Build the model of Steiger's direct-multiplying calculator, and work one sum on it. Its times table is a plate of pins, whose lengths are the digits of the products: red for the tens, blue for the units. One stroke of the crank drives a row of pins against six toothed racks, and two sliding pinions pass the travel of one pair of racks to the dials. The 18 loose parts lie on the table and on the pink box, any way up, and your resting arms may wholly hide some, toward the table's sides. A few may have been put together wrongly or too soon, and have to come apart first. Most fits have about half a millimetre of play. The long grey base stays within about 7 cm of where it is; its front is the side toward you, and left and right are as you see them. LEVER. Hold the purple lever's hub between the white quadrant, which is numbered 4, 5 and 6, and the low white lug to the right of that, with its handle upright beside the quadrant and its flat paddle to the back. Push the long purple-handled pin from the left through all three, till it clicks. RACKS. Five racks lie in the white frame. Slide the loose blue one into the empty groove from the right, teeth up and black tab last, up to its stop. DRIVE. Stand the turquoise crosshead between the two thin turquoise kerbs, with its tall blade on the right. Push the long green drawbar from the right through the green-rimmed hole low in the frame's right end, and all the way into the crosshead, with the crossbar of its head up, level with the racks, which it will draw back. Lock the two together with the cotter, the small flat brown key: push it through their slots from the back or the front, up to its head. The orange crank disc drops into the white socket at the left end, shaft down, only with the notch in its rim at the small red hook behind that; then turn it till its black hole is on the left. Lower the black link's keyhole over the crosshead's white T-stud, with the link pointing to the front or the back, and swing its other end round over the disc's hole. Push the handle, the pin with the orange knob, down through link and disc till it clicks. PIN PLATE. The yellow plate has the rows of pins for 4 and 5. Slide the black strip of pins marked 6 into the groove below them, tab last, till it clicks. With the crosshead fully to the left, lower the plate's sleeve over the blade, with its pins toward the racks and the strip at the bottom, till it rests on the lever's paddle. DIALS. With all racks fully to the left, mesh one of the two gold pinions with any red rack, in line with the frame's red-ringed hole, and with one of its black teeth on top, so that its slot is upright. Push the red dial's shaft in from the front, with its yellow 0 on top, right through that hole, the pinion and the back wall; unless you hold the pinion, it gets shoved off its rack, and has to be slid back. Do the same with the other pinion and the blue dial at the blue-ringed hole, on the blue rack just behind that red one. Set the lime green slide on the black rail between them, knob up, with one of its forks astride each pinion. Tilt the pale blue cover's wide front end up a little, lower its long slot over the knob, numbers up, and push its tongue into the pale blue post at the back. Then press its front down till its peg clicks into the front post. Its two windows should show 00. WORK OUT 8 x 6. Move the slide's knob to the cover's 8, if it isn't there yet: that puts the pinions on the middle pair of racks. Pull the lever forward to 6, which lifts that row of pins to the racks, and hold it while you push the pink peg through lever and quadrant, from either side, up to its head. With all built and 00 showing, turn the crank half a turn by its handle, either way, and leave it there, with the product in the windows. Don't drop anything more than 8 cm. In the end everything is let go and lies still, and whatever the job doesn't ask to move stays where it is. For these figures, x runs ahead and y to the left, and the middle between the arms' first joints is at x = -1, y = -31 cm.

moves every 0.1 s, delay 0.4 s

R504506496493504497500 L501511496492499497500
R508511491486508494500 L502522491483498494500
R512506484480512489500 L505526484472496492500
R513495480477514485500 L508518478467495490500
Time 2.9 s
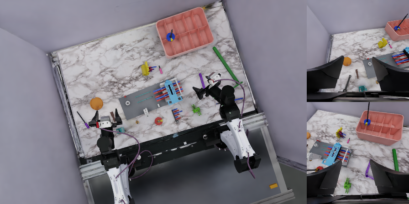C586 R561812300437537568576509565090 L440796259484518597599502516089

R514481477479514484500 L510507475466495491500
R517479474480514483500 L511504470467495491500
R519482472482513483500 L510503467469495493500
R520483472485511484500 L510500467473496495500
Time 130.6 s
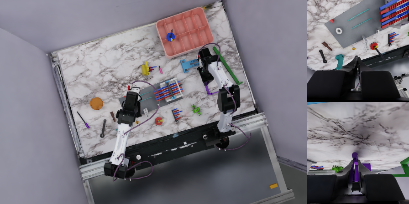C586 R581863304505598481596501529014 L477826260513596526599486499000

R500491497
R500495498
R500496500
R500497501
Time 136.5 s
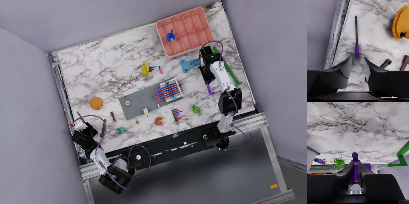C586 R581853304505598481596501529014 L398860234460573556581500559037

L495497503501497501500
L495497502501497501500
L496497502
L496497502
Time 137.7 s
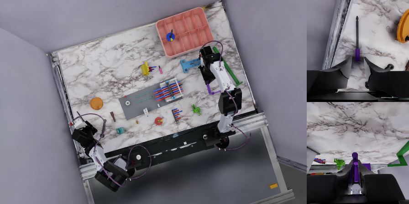C586 R581853304505598481596501529014 L397862235458573554579500561037

L498497502
L499498502
hold
hold
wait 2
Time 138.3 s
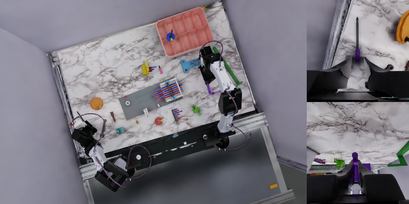C586 R581853304505598481596501529014 L397862235458573554579500561037

L500500499500500500463
L500500499500500500463
L500500500500500500476
L500500500500500500488
L500500499500500500488
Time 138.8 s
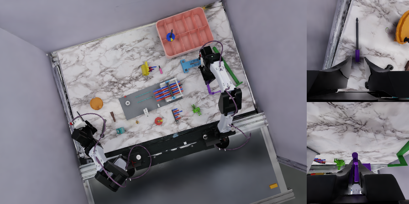C586 R581853304505598481596501529014 L397862236458573555579500561030

L500500499500500500488
L500494500
L500489500
L500479499
L500471497
L502472496
L504479495
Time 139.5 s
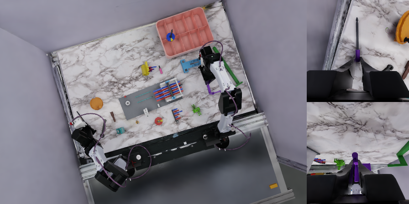C586 R581853304505598481596501529014 L397861236458573555579500561012

L507493493497500497490
L508501492496500496490
L506503493497500497490
L504501495
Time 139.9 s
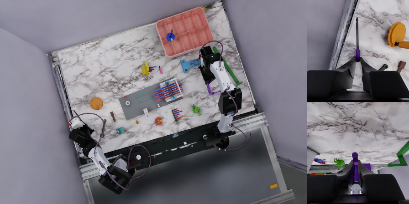C586 R581853304505598481596501529014 L395852237455569557579501561012

L502499496
L502499496
L502498496
L501498498
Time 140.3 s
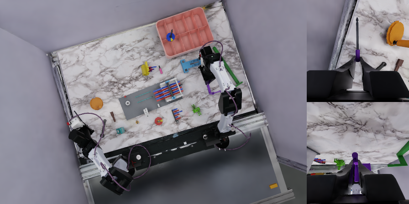C586 R581853304505598481596501529014 L396852236457572555579500561012

hold
hold
hold
hold
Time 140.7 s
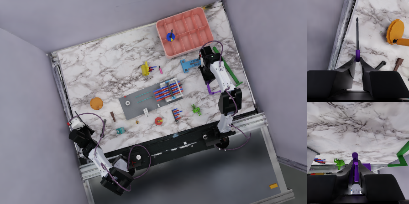C586 R581853304505598481596501529014 L397852235458573555579500561012

R499494504 L507501500495506497490
R498487508501500500490 L514502499491511494490
R495474517505500501490 L523495502486520490490
R494464521507500502490 L532492504482528486490
R491450526511500503490 L544481506480538482490
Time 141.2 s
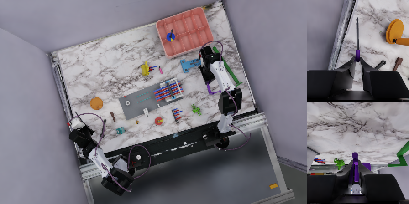C586 R581853304505598481596501529014 L397852235458573554579500561012

R489441530514499504490 L553472505479544480490
R480435530518497508490 L560464503481547478490
R472433528520494511490 L565461500482549477490
R453439519521487517490 L568468497484549476490
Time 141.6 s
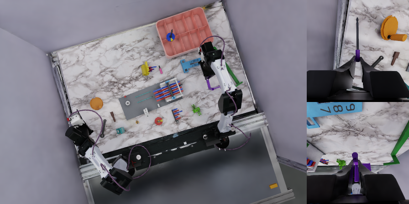C586 R579844314501600493596501529014 L399844239472581552590503544012

R434444511523480521490 L569475495486550476490
R418453498521474524490 L569489496489549475490
R410450491524470527490 L567497499492549474490
R410448483525468529490 L565514502495548472490
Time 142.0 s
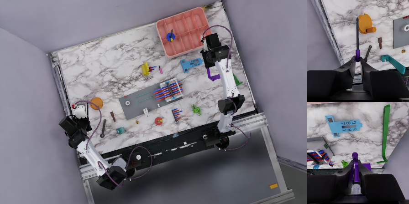C586 R575825326493599516595502530014 L408829245499588548600498506012

R411450476525466530490 L564526506497547471490
R413456468523465530490 L564540505499543470490
R414461461522464530490 L563546504500539469490
R419465452521463530490 L561547500501532471490
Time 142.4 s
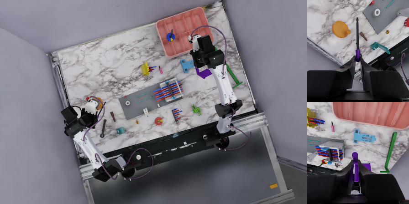C586 R551813324467590527582514555014 L424824249535589530588481456012

R424464445521462531490 L560548494499526471490
R432463438521461532490 L555545490497517476490
R437462432521461532490 L549542492497511481490
R446463426521460533490 L543536491497504486490
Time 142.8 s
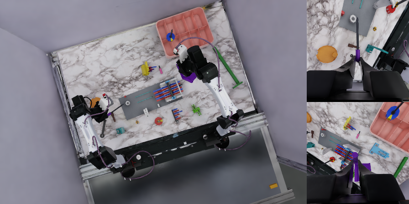C586 R531807313442578525560521577014 L436835253559580512560467427012

R452465421520460533490 L539532491496500489490
R462471418520460534490 L534527491495498491490
R468474416520460535490 L530522491494497492490
R477492420519463533490 L526516491493497492490
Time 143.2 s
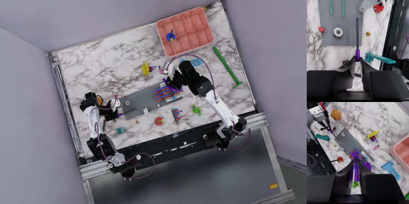C586 R514804294421560508526521594014 L449848253572569498538458417012

R483505426518466532490 L524512488491497492490
R489527450514476525490 L520508487490497492490
R491540471511485519490 L517506485490497492490
R490542488508492514490 L516505484490497492490
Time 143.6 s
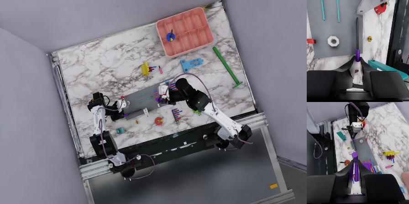C586 R504803266410538480482510598014 L457856253573568497534460415012

R486543494506495511490 L515504484490497492490
R480536496504495508490 L515504484490497492490
R477529497503495507490 L515504483490497492490
R476517505503495507490 L513503485491498493490
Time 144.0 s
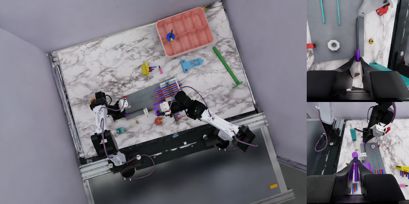C586 R504820254410529467466502594014 L458857254573568497534460415012

R477510511503496507490 L509500490493498495490
R479501515503496507490 L505498495496499497490
R479491519504497508490 L503497496498499498490
R483488517504497508490 L501498497
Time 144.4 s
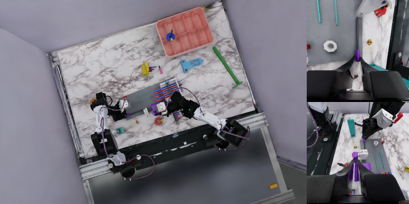C586 R499835255411530465465504594014 L460859251576565495534454418012

R487489514504497507490 L500499497
R491490507503497507490
R493491506504498506490
R495491506505499506490
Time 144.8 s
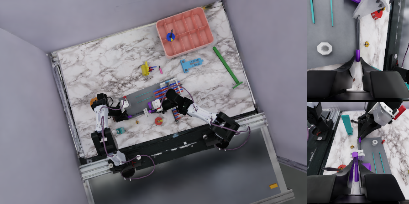C586 R495839259411530465464505593014 L462859250578562494533451419012

R495491506505499506490
R495491506505499506490
R495491506505499506490
R495491506505500506490
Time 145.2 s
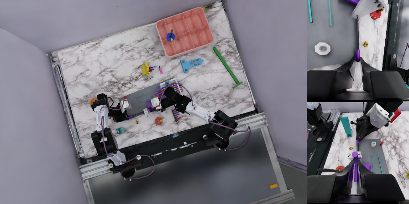C586 R493839260412529463462505593014 L462858249579562494533450420012

R495492506505500505490
R495493505504500504490
R497497500
R500501497
R502504496498500498490
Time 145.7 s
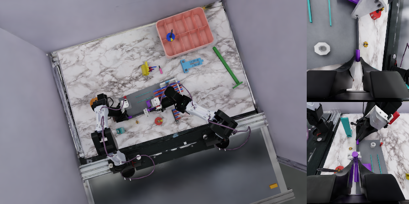C586 R493838261411527463462502592014 L462858249579562494533450420012

R502504497497500498490
R502504498497501498490
R502504498498501498490
R502504498498501498490
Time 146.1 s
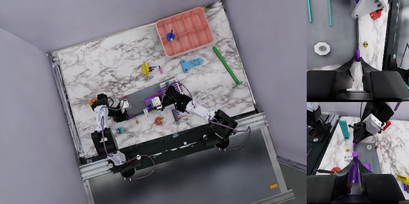C586 R491835262410525464462497592014 L462858249579562494533450420012

R502503498
R502503497
R502503497
R502503497
R502503497
R502503497
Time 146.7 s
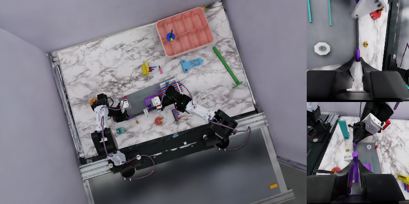C586 R491836263410525464463497593014 L462858249579562494533450420012

R502501498
R501500498
hold
hold
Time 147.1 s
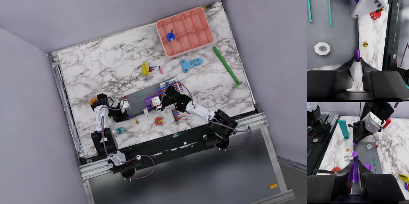C586 R492836263410525465463499593014 L462858249579562494533450420012

hold
R498499495502498503490
R496499491504497505490
R496499492504497505490
R496497495503498505490
R496498500503499504490
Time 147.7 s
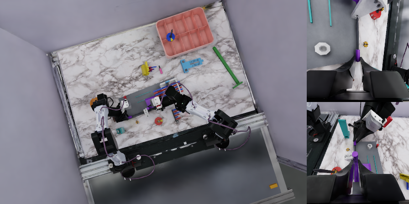C586 R492837262410526465463499593014 L462858249578562494533450420012

R497501501503499504490
R497505501503499503490
R497509501502499503490
R497512501
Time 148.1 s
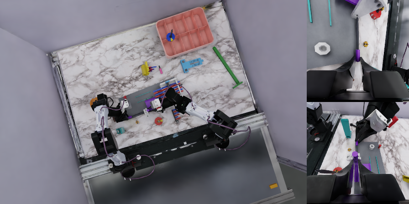C586 R492838260411525463461498592014 L462858249578562494533450420012

R498515500501499501490
R500513500
R499507500
R499504501
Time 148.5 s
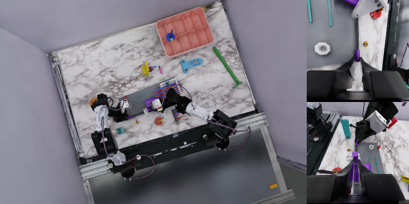C586 R492838260410524463461496592014 L462858249578562494533450420012

R499504501
R499504501
R499504501
R499503501
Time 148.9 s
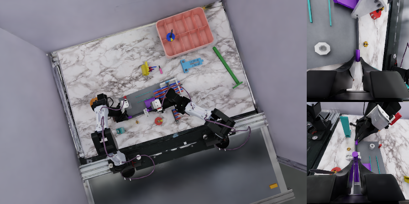C586 R492841260410524463461496592014 L462858249578562494533450420012

hold
hold
R499498500
hold
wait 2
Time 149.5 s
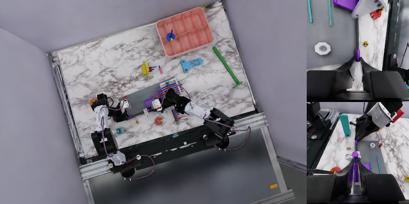C586 R492842260410524463461496592014 L462858249578562494533450420012

hold
hold
hold
R500499500500500500490
R500499501
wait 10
L499499501
L498498502500499499490
L498498502
L499497502
L500498502
L500498502
L500498502
L499497502
L499498502
L500498502
L500498502
L500498502
L500498502
hold
hold
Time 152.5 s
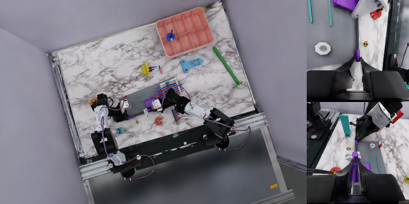C586 R492842260410524463461496592014 L462858250578562494533451420012

hold
hold
hold
L501502500
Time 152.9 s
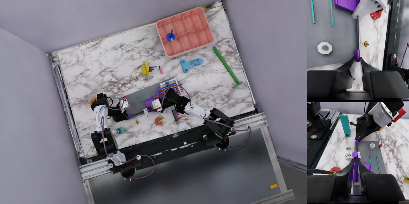C586 R492842260410524463461496592014 L461858250578562494533451419012

L502503500501499498490
L501503500
L501504499
L501504498
L501504498
L501505498
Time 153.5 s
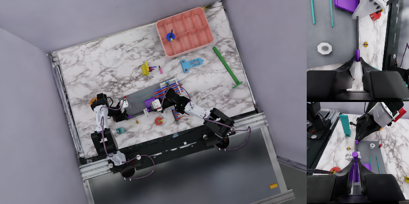C586 R492842260410524463461496592014 L462857250579561495533451420012

L501505498
L501505498
L501505498
L501504498
L500502499
hold
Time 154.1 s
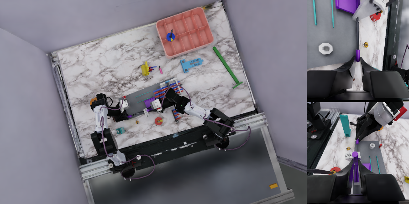C586 R492842260410524463461496592014 L462857251579561496533451419012

hold
hold
L504500501
L507500503
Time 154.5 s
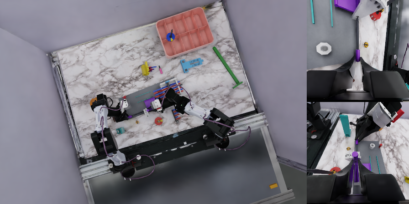C586 R492842260410524463461496592014 L462858250580560496533451419012

L509500503
L509499503
L509498501
L508498501
L507498501
L505497502
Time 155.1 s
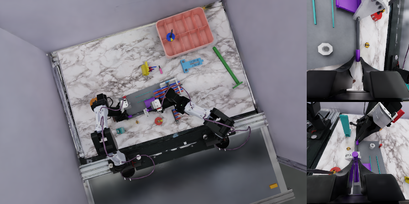C586 R492842260410524463461496592014 L462859251579561497533452419012

L504497502
L504497502
L504497502
L503497502
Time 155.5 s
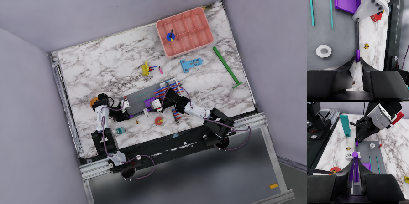C586 R492842260410524463461496592014 L463859251580560496533451419012

L501498502
L499498501
L498498500
L498498500
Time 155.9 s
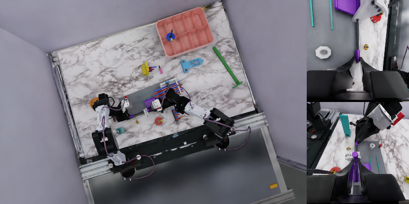C586 R492842260410524463461496592014 L465859251580560496533450420012

L498498500
L498498500
L498499500
L498499500
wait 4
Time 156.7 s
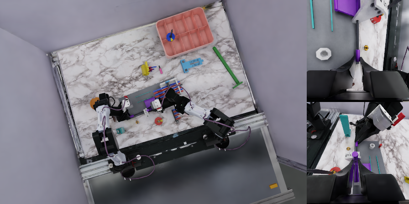C586 R492842260410524463461496592014 L465859251580560496533450420012

L503500502
L506500504
L509500505
L511500506
L512500507
L513500507
L513501506
L512501505
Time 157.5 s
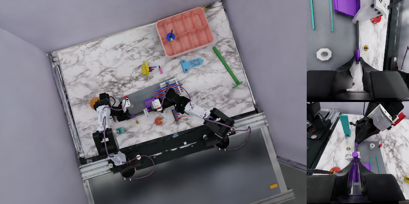C586 R492842260410524463461496592014 L465858251579561496533451420012

L509501504
L506501502
L505501502
L505501502
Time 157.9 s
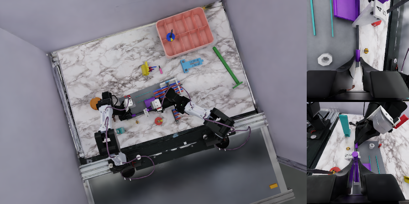C586 R492842260410524463461495592014 L468858253579562495533452419012

L504501502
L504501502
L504501502
L504501502
